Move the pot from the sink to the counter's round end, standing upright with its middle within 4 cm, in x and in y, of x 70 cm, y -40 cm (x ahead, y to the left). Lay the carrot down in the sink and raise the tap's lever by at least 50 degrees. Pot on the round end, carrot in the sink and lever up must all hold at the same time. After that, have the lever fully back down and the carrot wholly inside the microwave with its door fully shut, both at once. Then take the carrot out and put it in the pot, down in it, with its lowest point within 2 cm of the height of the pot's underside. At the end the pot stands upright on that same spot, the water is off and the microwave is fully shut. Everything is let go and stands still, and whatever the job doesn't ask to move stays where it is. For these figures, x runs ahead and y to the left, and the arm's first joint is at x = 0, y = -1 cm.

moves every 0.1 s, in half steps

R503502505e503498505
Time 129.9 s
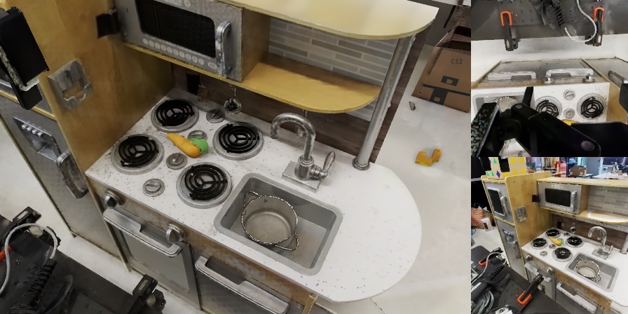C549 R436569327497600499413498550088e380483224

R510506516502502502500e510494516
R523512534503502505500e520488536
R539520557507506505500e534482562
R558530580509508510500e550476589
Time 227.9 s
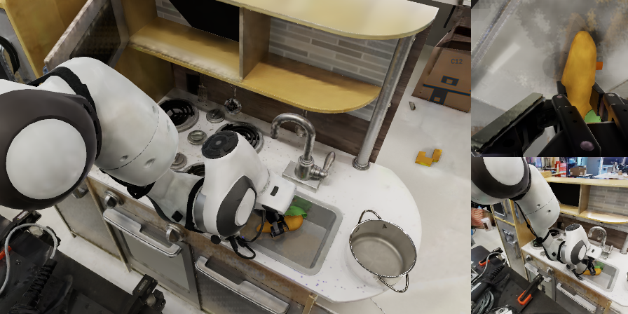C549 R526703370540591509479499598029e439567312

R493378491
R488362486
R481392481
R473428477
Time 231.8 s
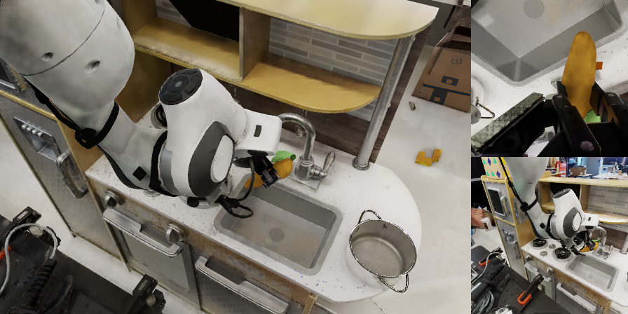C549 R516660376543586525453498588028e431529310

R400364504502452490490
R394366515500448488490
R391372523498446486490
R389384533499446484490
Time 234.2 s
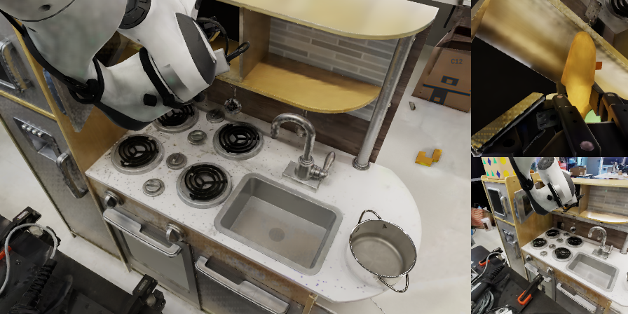C549 R477620432516565574406534490028e437523303

R513504557505488493490
R510504552503492494490e543558495
R508502548503492494490
R514500541505494497490
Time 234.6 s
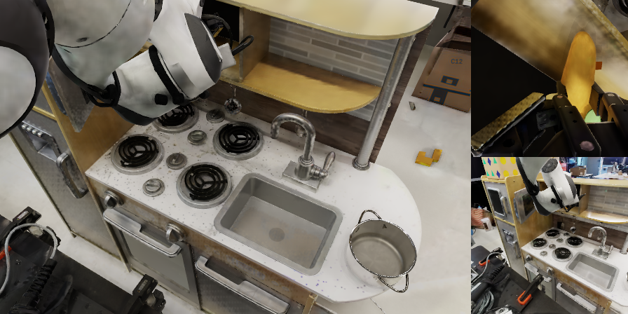C549 R477622438514565575408536486028e443530302

R515498533
R511500530e516532501
R507500530e509528506
R503502529
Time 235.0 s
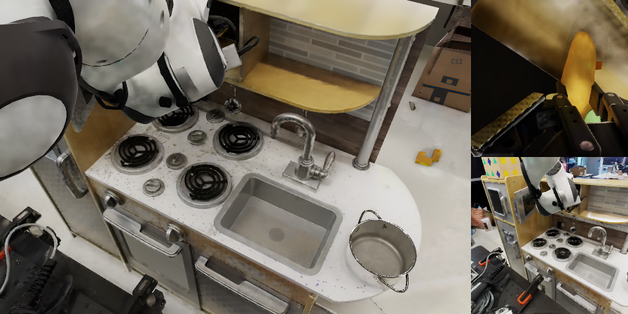C549 R479623440514564576408536486028e446535302

R500500526
R501496520
R504492515
R502492511
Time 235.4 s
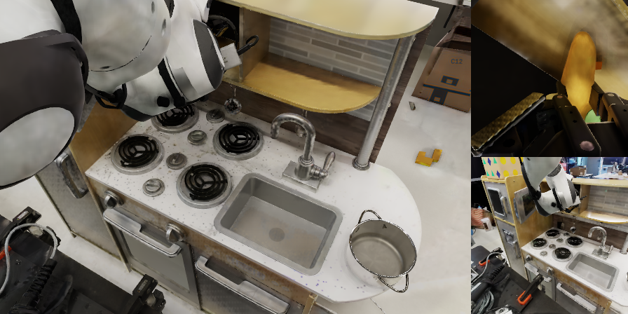C549 R479624442514563576408536486028e447537302

R503490509
R501490508
R499492508
R497496504
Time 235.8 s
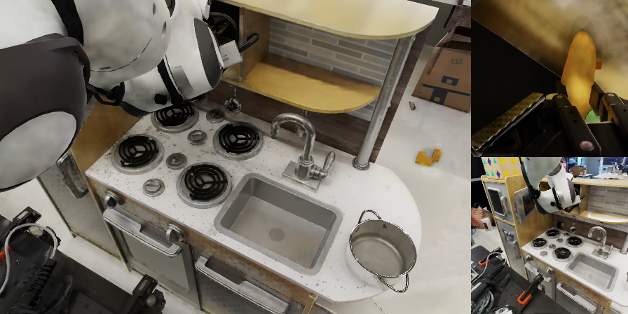C549 R480623443514563576408536486028e447537302

hold
hold
hold
hold
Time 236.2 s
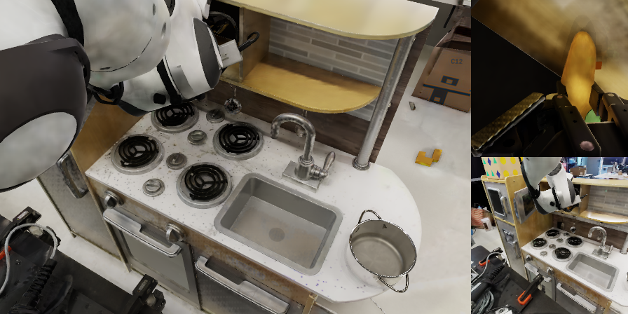C549 R479623443513563576408537486028e447538302

hold
hold
R500498500500500500524
R500498500500500500524
R500500500500500500524
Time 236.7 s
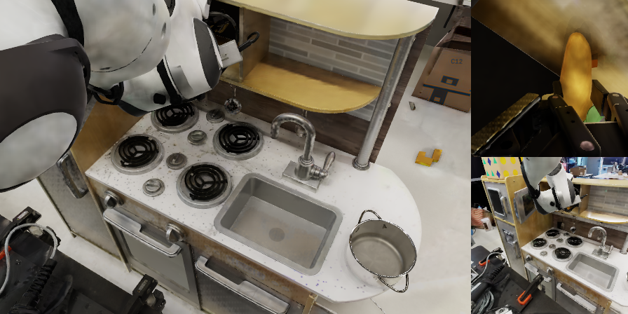C549 R479623443513563576408537486040e447538302

R500500500500500500516
R500500500500500500507
hold
hold
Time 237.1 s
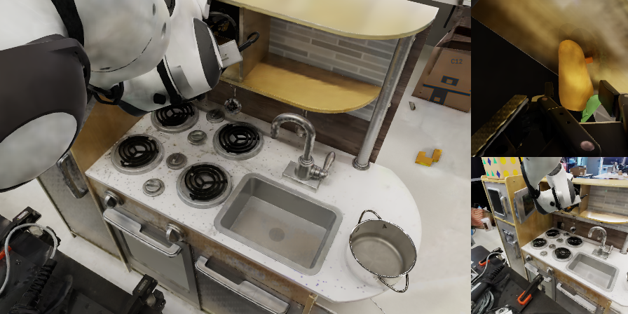C549 R479623443513563576408537486052e447537302

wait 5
R490484476
R480470450
R478466446
R476458423495508503500
R476450409493516507500
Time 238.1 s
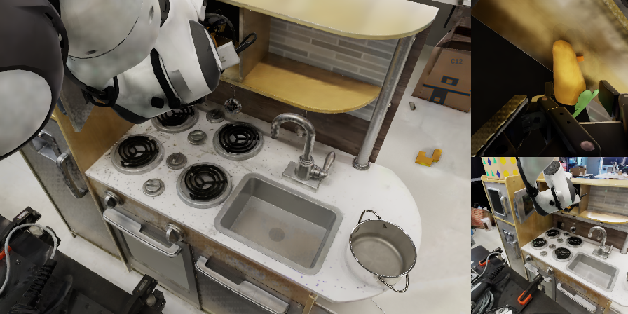C549 R478621438513562577409538485052e443531302

R477450407493518507500
R479448395490530513492
R484450386489540518492
R485460406491534517494
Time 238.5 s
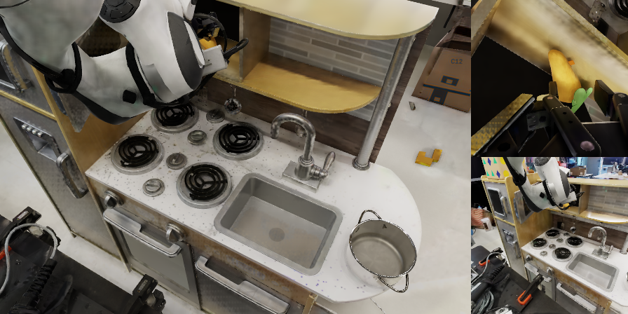C549 R477616428520566572406534495043e432517302

R484460400491538519500
R487462393491542521500
R491472409491536517500
R487466405489540518500
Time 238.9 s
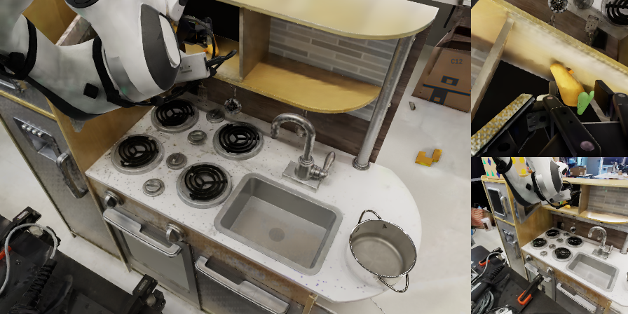C549 R476613417526571566404527509043e423507299

R486460398489544520500
R487464417491536517500
R480456412491540519500
R479452405491544521500
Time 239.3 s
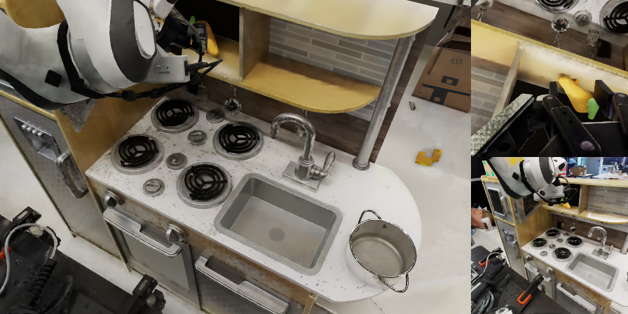C549 R476609407532576557405521524043e416499294

R480460424493536517500
R471446418497540518500
R466438409499546518500
R456426400499554520500
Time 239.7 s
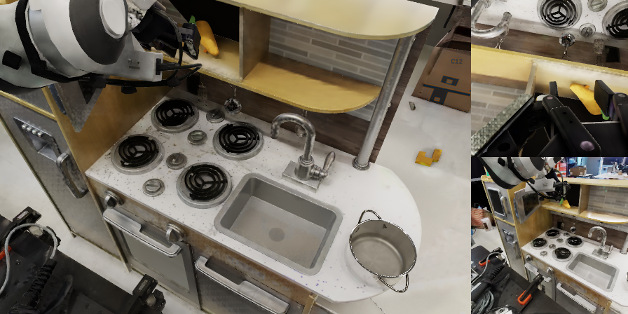C549 R474603397537580547410516541043e408491287

R442416397498556522500
R427416399500556524500
R423420398500556522500
R421434402503554521500
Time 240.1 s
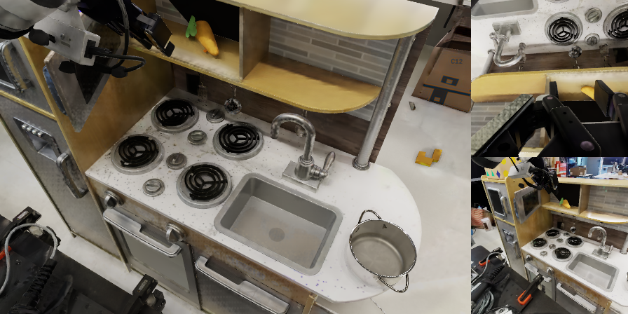C549 R465593386540585535423510563043e401484272

R420446410503552519500
R433460428503542517500
R429470436504540515500
R427474441502542512500
